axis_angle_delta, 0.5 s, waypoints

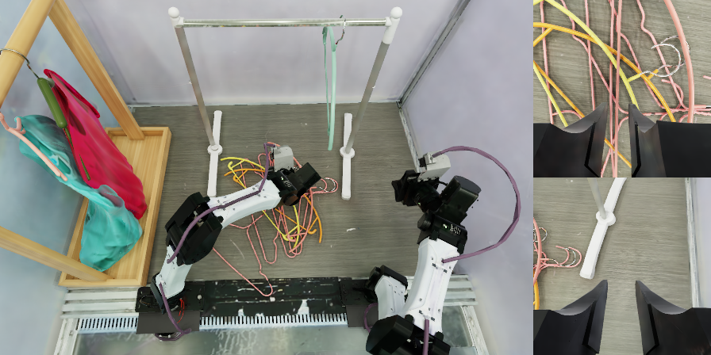R 269 -372 209, 90 9 -43, 9 -100 -1, 34. L 332 -37 78, 70 9 -71, 14 -99 2, 24. Camera -86 28 947, 46 -2 -89, -3 -100 1

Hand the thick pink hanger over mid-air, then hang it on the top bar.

right position: 0.0 0.1 0.0; rotation: -0.59 0.69 -0.42 0.3; gripper: 3.3
left position: -0.3 0.1 -3.2; rotation: 0.84 0.54 -0.07 1.0; gripper: 2.4
